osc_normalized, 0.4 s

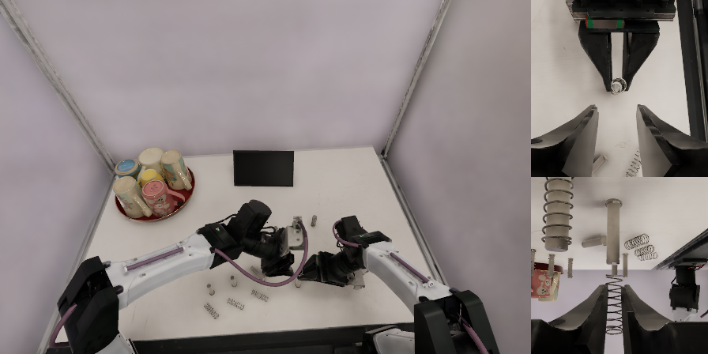R 202 -147 84, 5 56 -83, -100 6 -1, 14. L 207 -108 146, -9 -80 -59, -100 8 5, 36. Camera -105 -46 859, 66 -1 -75, -5 -100 -3

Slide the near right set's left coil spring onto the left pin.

[0.004, 0.003, 0.003, 0.001, -0.005, -0.003, 1.00, -0.002, -0.046, -0.055, -0.003, -0.001, -0.003, 0.15]
